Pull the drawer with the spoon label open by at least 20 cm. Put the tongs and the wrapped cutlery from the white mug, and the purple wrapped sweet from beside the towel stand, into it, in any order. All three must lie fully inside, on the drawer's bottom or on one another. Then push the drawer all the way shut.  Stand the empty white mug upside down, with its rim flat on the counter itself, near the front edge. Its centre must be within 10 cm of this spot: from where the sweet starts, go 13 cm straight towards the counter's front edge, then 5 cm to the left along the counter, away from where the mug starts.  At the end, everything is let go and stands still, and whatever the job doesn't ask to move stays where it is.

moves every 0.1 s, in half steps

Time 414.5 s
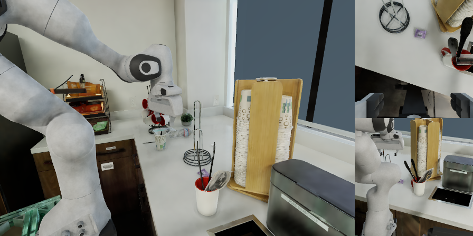C515 R485553419500600500560500420079e392467351

R500502500e502500501
R502506501494498498500e507496504
R502512504487494497500e515492510
R502518507480492496500e527488518
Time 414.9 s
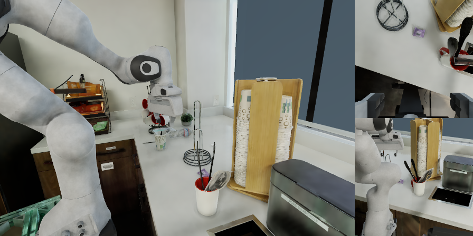C515 R485555419502600494563494422078e394466352

R504520511477492493500e533484523
R507522514474488491500e537484527
R506526518471484488500e542482534
R507530522468482485500e548482542
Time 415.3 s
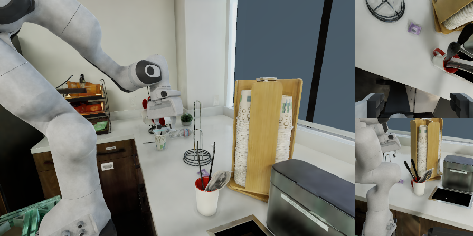C515 R486560422511596475569475432078e401463358

R509532529465480483500e552484547
R507532538464476480500e554486554
R505534546467470477500e554488557
R503536555471466475500e551494560
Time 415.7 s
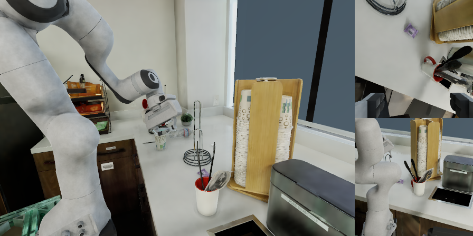C515 R486568430532584457575450457078e412461369

R498540564474464472500e552498566
R493542576477460472500e552502574
R482546585481456473500e550508577
R471550591488452474500e544512578
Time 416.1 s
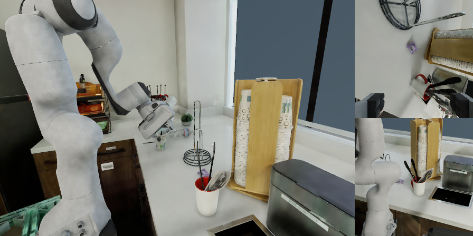C515 R483577446561569460572431491078e422461383

R459554599493450475500e539518581
R444562602497448479500e536524584
R430564606502448483500e530528584
R417566603506446487500e526532580
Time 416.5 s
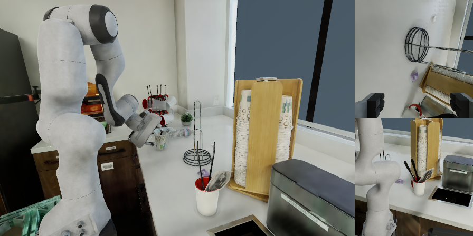C515 R469589468580558488560422518078e428466400

R402568598509446492500e520536578
R389568589511448496500e515540574
R381566580513452500500e509542572
R375564569516454503500e506544566
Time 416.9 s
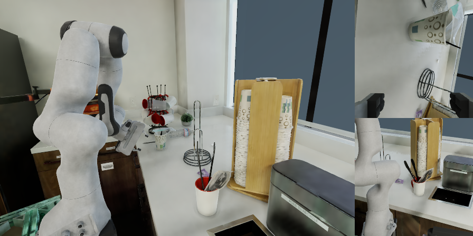C515 R444603486579557524549419532078e430474415

R371560558516456509500e503542561
R373556546515458513500e501542554
R379548536514464515500e498540548
R384542527512468513500e495538543
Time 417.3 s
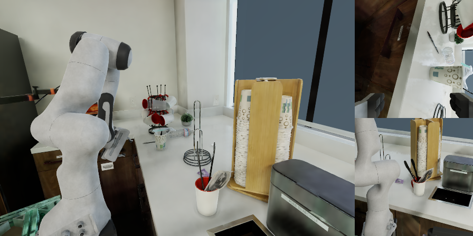C515 R417614494562560551546420538078e430482425

R396536519511472512500e494536537
R413528512511478512500e495530530
R431522506506482511500e499524523
R451516505503488508500e498518517
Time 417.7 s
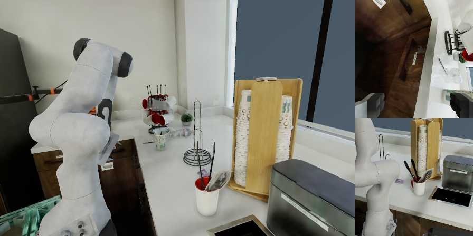C515 R400620496548561563546421541078e429488431

R470508504503494505500e499510510
R489504504e499506504
hold
hold
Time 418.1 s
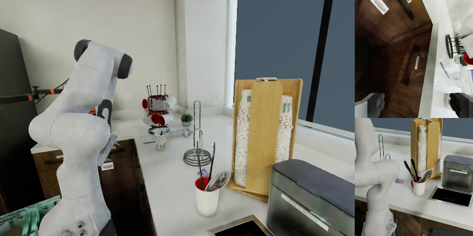C515 R397620497546561565546421541078e428490433

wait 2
R507524517505502494496
R515544532510504488500
R516562540513506485492
R514560539515504486500
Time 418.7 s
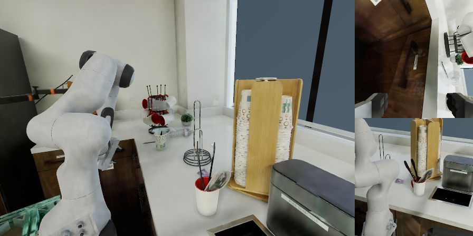C515 R401629503553552567541415533069e427500440

R516550540515504486493
R517552538513504485500
R516554540513506485494
R514554541515506486500
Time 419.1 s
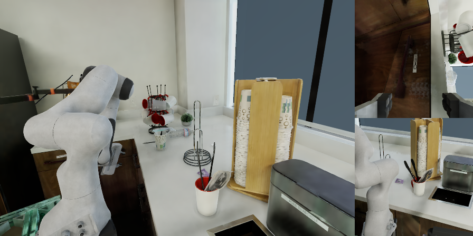C515 R405640510561539570532408523059e422514447

R514554541515506486494
R517554541513504485495
R516554540513504485494
R514554539513506485500
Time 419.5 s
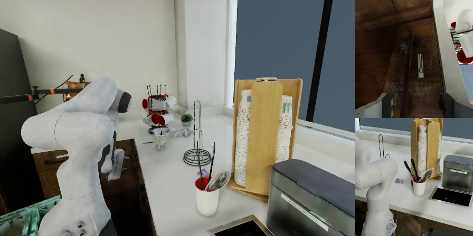C515 R408651518567525570522403513048e418530451

R519550543513506488492
R520542544511504491500
R516524530505502494500
R516510524500500497496
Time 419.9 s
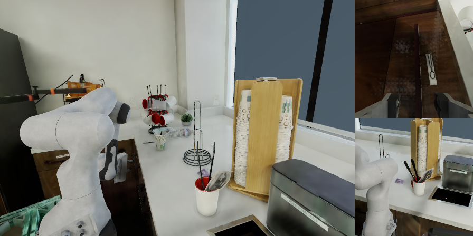C515 R412659525570516570516402506040e415543452

R514502523
R520504525
R520506520
R508506509
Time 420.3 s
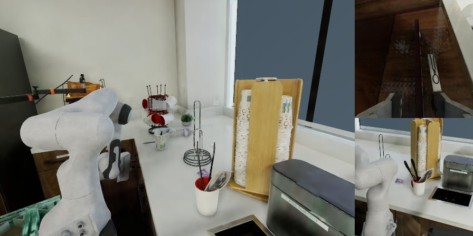C515 R416660529569516570516402507033e416544452

R505502510500500500495
R506500511500500500495
R509502513
R511504512500500500505
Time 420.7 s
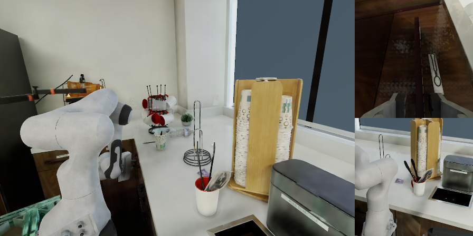C515 R418660531570516570516402506026e417545452

R508504509
R503502505500500500496
R502500504
R500500503499500502494
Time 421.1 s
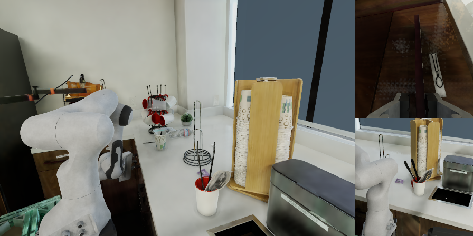C515 R419660531570516570516401506018e417546452

hold
R500500503
hold
R500500503500500500495
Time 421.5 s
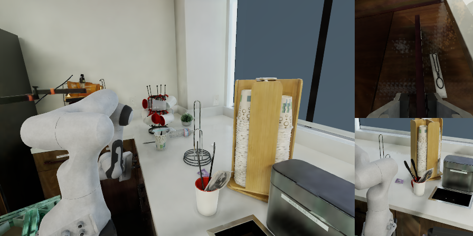C515 R419660532570516570516402506017e417546452

R502500501500500500495
R500502500500500500495
R500506500
R500506500
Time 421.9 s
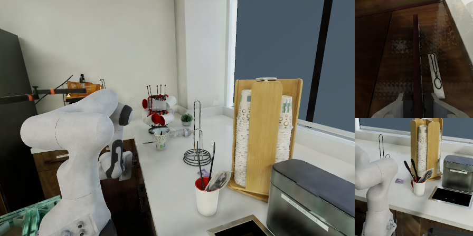C515 R419660532570515570516401505012e417545452

R500506500
R500506500
R500506500
R500506500
R500506500
R500506500
R500506500
R500506500
R500506500
R500506500
R500506500
R475506492499498502495
R448506484499498502495
R423506476
R414506471
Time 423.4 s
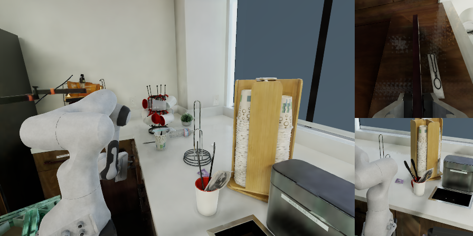C515 R410660529570515570516401506011e413546452

R422506475
R433506479
R436504479
R432504478
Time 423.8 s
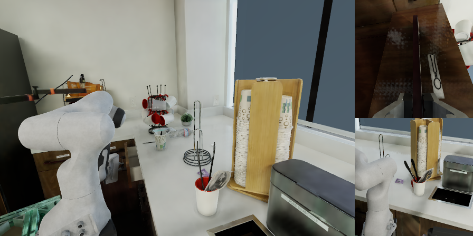C515 R396660524569515571516401506011e407547451

R427504477
R427504477
R430504477
R432504478
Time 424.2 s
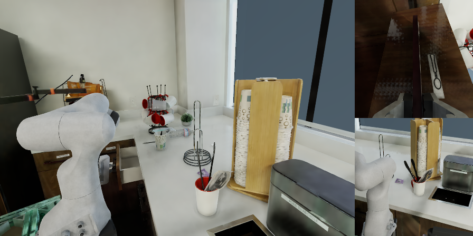C515 R382660520569516571516401506011e400550449

R432502478e452512485
R429502478e448510484
R429502478
R429502478
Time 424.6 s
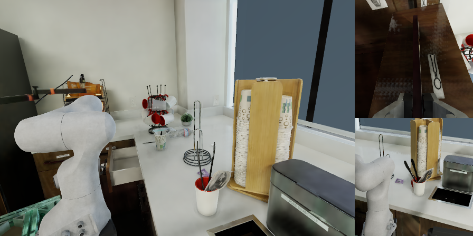C515 R368660515569516571516402506011e391552446

R433502479
R433502479
R430502480
R429500478e447516470
